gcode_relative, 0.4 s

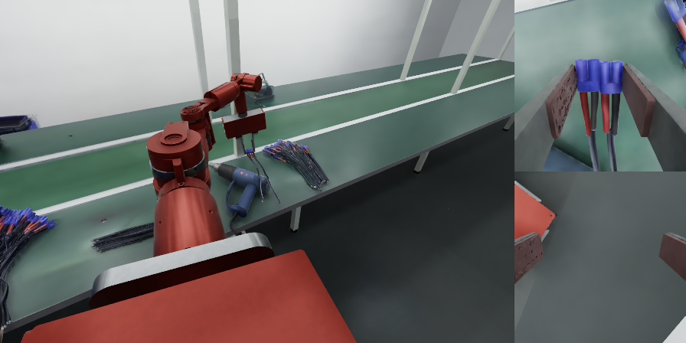R 369 -414 157, 13 -6 -99, 62 -78 13, 94. L 316 928 77, 15 9 -98, 99 -4 15, 35. Base. Head 71 34. Camera 68 56 609, 25 77 -58, 95 -31 0

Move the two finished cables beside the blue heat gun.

T2 G91 G1 X12.0 Y21.8 Z-45.5 A1.4 B0.0 C15.4 S29.7
M100 (base) 0.0 0.0 -0.1
